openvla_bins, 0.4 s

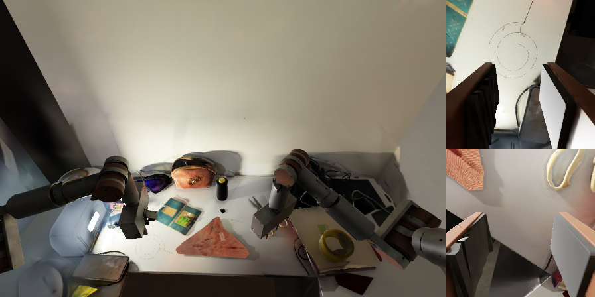R 156 279 725, 0 74 67, 80 -40 45, 40. L -263 262 705, 0 77 64, 12 63 -76, 26. Base. Camera 810, 1 -78 -63

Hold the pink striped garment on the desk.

78 169 152 120 129 132 135 156 182 166 127 183 175 90 128 128 128
